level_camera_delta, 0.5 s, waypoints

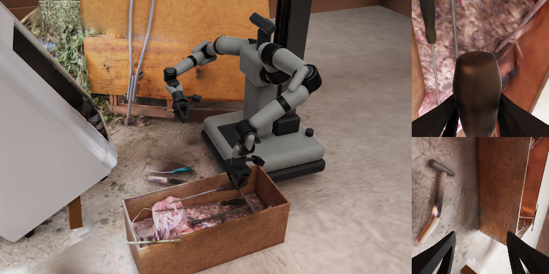R -102 1015 1635, 27 64 -72, 22 -77 -60, 54. L 115 1035 1186, -7 99 -9, 45 -5 -89, 35. Camera 1323, 0 56 83, 100 0 0

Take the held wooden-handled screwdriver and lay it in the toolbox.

R498502502501500500501 L506619488498499499465
